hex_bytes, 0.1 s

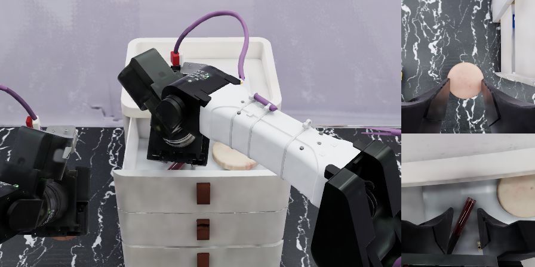R -30 555 671, 4 69 72, 99 5 -10, 42. L -212 604 570, -1 65 76, 100 0 1, 53. Camera 737, 0 60 80, 100 -1 0

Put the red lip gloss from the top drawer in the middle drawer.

8008008007F87FB80D8A68008008008008008007B2
